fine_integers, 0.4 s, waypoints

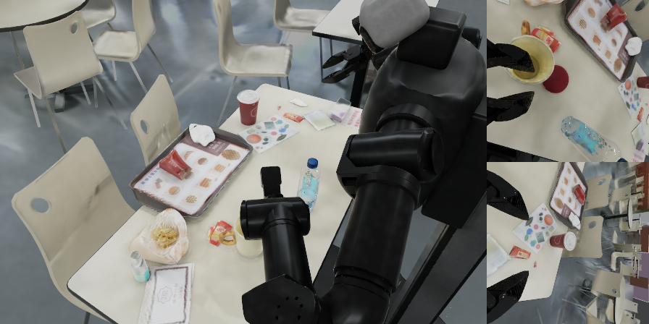R 374 -453 233, 76 29 -58, 36 -93 1, 92. L 260 162 103, 33 -47 -82, -82 -57 0, 36. Camera -26 755 967, 38 -62 -69, -86 -52 0
37379,-45312,23266,-26139,-5000,-13528,9240,26047,16222,10329,24492,-12791,7701,3621

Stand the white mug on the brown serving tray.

37379,-45312,23266,-26139,-5000,-13528,9240,26511,15185,9221,24449,-12744,7698,0
